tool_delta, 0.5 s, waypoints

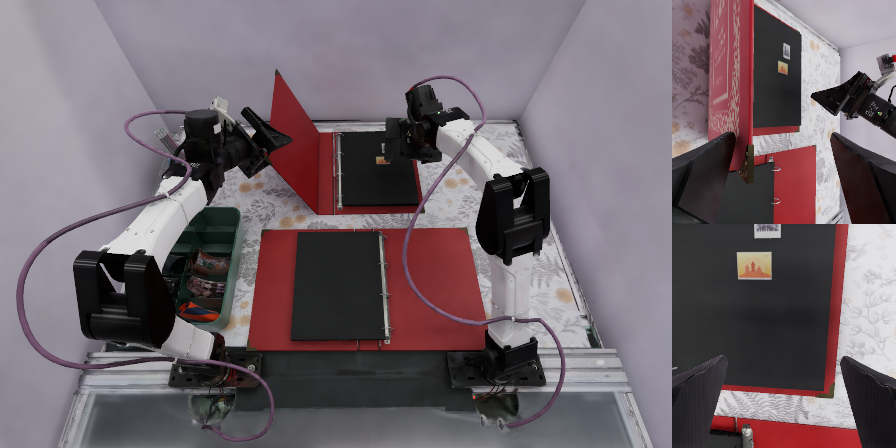R 170 728 643, -10 81 57, 99 10 2, 91. L -150 603 565, 47 40 79, 63 -78 3, 80. Camera 852, -2 86 52, 100 2 0

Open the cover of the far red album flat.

R490508514497497499501 L501500499499500500501
